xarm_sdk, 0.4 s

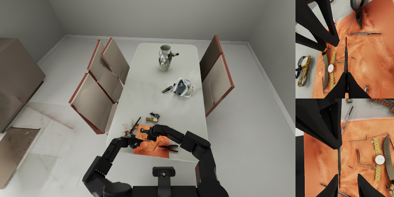R 449 73 96, 6 39 -92, 99 -14 0, 26. L 438 131 69, 27 -82 -51, -80 11 -59, 4. Camera -53 43 1200, 64 3 -77, 1 -100 -3
right.set_servo_cartesian([448.7, 72.9, 95.8, 179.8, -23.2, 81.8])
right.set_gripper_position(224)
left.set_servo_cartesian([437.6, 131.4, 68.8, -130.6, -38.9, -133.8])
left.set_gripper_position(32)

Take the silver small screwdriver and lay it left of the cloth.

right.set_servo_cartesian([444.7, 70.1, 94.5, 179.6, -23.5, 74.6])
right.set_gripper_position(265)
left.set_servo_cartesian([440.5, 190.6, 72.3, -140.9, -43.1, -124.6])
left.set_gripper_position(0)
